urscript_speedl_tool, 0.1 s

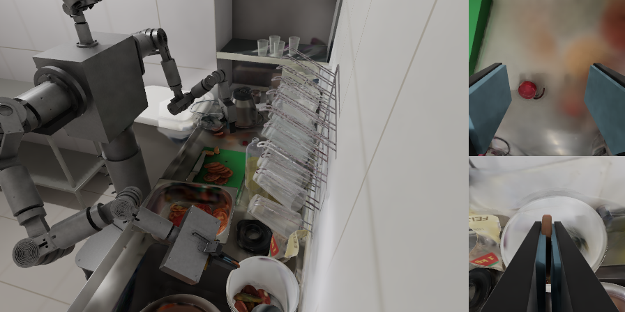R -9 624 364, 83 53 -16, -29 17 -94, 2. L -18 801 1231, 14 98 -12, -31 16 94, 54. Camera 888, 0 63 78, 100 0 0

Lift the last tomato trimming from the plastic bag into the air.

speedl(in_tool([0.000, 0.000, 0.000, 0.00, 0.00, 0.00]), a=5) # right
rq_move(255) # right
speedl(in_tool([0.047, 0.178, 0.039, -0.31, 0.13, 0.20]), a=5) # left
rq_move(87) # left
